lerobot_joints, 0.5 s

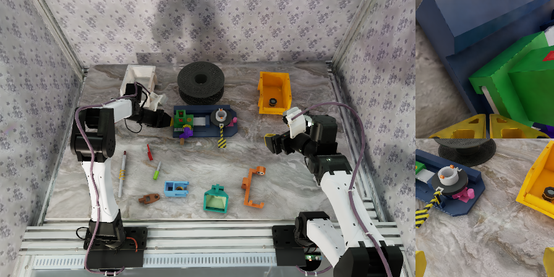R joints 1 52 36 -19 -25 -16, 294 -229 189, 74 42 -53, 49 -87 -1, 80. L joints -5 125 81 -28 48 10, 434 151 27, 14 -75 -65, -41 -64 65, 0. Camera -161 -6 947, 49 1 -87, -1 -100 -1
{"right_j1.pos": 1.3, "right_j2.pos": 52.0, "right_j3.pos": 36.3, "right_j4.pos": -19.1, "right_j5.pos": -24.6, "right_j6.pos": -15.7, "right_grip.pos": 86, "left_j1.pos": -5.4, "left_j2.pos": 125.4, "left_j3.pos": 81.0, "left_j4.pos": -28.5, "left_j5.pos": 47.9, "left_j6.pos": 9.7, "left_grip.pos": 0}

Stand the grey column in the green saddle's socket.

{"right_j1.pos": 1.3, "right_j2.pos": 52.0, "right_j3.pos": 36.3, "right_j4.pos": -19.1, "right_j5.pos": -24.6, "right_j6.pos": -15.7, "right_grip.pos": 86, "left_j1.pos": -0.1, "left_j2.pos": 116.9, "left_j3.pos": 78.8, "left_j4.pos": -43.2, "left_j5.pos": 40.4, "left_j6.pos": 9.2, "left_grip.pos": 15}
